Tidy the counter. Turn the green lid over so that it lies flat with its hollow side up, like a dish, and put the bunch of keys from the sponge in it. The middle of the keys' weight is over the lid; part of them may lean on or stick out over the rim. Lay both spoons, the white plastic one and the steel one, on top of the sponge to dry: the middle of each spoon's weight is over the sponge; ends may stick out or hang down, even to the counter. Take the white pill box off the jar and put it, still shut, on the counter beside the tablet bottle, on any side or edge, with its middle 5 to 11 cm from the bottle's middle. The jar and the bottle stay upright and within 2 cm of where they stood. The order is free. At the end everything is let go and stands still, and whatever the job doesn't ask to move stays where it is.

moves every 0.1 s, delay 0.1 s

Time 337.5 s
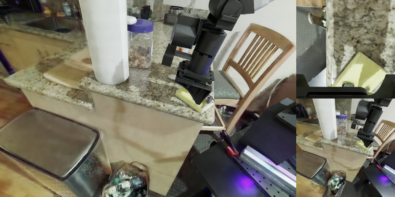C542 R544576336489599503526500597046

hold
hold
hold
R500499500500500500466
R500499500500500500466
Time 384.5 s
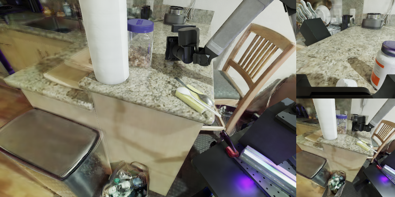C542 R531578423481517597598500520044

R511504502500503499490
R507501502
R503500501
hold
hold
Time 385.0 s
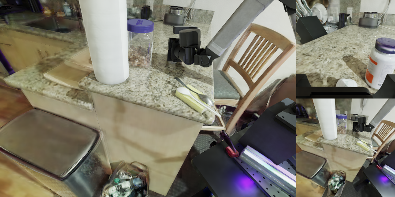C542 R534579424483518597599499517044

hold
hold
R500500500500500500516
R500500500500500500516
R500500500500500500512
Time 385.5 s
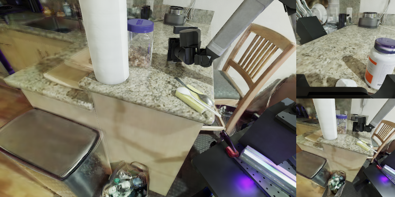C542 R534579424484518597599499517054

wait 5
R499490500501500502500
R498481501502500504500
R496459502504500508500
R493438502507500512500
R496428484507500513500
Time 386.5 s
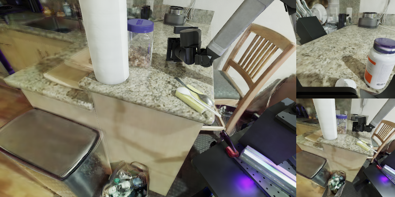C542 R534577424484517597599500517057

R500430464506500511500
R504448455504500507500
R501464453502499504500
R502479470
R503485486
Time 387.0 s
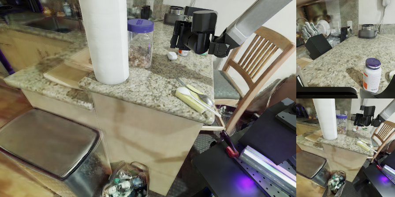C542 R535559412482510598598508517057

R501486495
R500486496
R499485496
R498487496501499503500
R497492497
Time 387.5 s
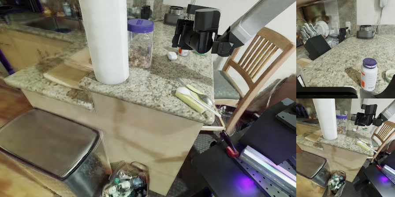C542 R536556411484509598598509516057

R497498497
R498501498
hold
hold
hold
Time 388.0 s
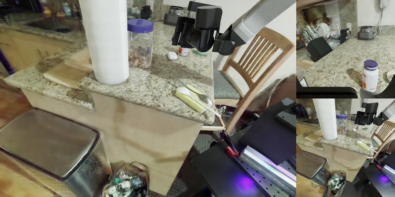C542 R535555410483508598598510516057

hold
hold
hold
hold
hold
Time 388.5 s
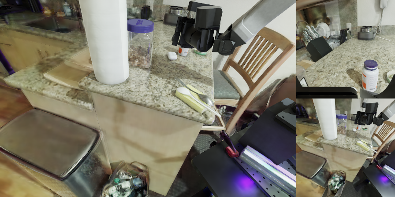C542 R535555410483508598598510516057

hold
hold
hold
hold
hold
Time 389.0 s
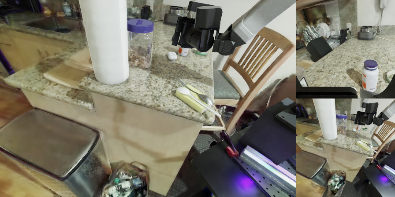C542 R535555410483508598598510516057

done
